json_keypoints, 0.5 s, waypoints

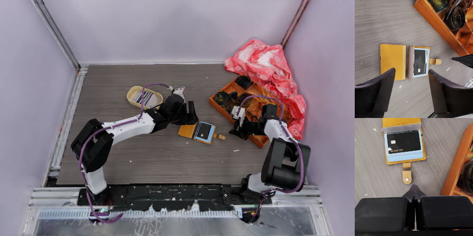R 272 -264 66, 35 74 -57, 90 -43 0, 0. L 322 -75 105, 54 -55 -64, -28 -83 48, 66. Camera -158 -29 966, 49 1 -87, -1 -100 -2
{"right": {"points": [230.1, -352.5, 135.0, 263.4, -259.4, 66.2, 281.4, -268.0, 66.1]}, "left": {"points": [257.3, -9.0, 181.2, 310.2, -110.5, 125.0, 334.3, -38.6, 84.0]}}

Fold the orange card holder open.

{"right": {"points": [221.0, -358.2, 123.8, 249.7, -260.8, 59.1, 268.1, -268.5, 58.8]}, "left": {"points": [253.9, -83.1, 161.6, 302.9, -160.7, 72.9, 329.7, -78.8, 58.9]}}
